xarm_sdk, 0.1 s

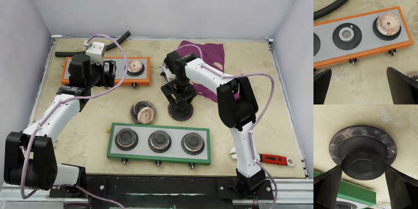R 343 -84 37, 2 7 -100, 53 -84 -4, 69. L 402 234 184, 87 -19 -46, -21 -98 0, 87. Camera -175 32 962, 49 -1 -87, 1 -100 1
right.set_servo_cartesian([343.2, -84.0, 37.3, -177.4, -3.1, 32.2])
right.set_gripper_position(662)
left.set_servo_cartesian([402.0, 234.0, 184.3, -179.7, -62.7, -12.5])
left.set_gripper_position(838)

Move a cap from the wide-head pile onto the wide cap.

right.set_servo_cartesian([346.7, -79.4, 28.5, -177.8, -4.5, 32.3])
right.set_gripper_position(545)
left.set_servo_cartesian([402.2, 233.8, 184.4, -180.0, -62.7, -12.2])
left.set_gripper_position(848)
